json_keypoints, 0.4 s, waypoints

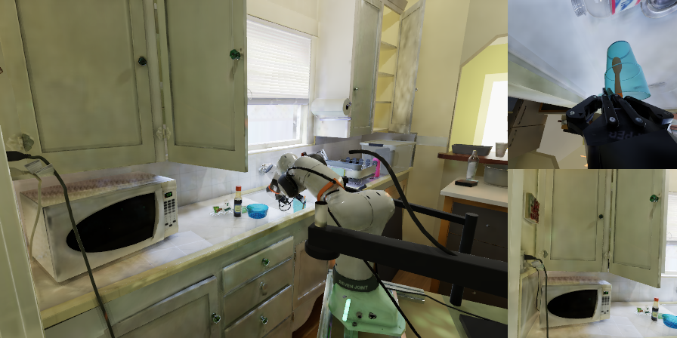R 311 -775 -10, -52 -50 -69, 71 -71 -1, 8. Camera 8 795 549, 37 -90 -21, -93 -38 0
{"arm": {"points": [372.6, -714.6, 73.0, 300.8, -765.0, -10.1, 320.5, -784.7, -10.5]}}

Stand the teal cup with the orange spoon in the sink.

{"arm": {"points": [374.2, -715.6, 43.3, 304.1, -770.5, -37.7, 318.4, -784.9, -37.8]}}
